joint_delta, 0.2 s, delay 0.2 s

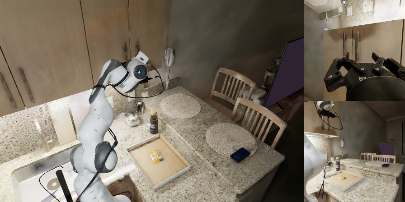R joints -56 -21 82 -78 72 131 -52, 466 574 762, 34 89 -31, -93 36 0, 88. Camera -152 -501 1354, 48 66 -58, 80 -59 0

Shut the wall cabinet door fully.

done
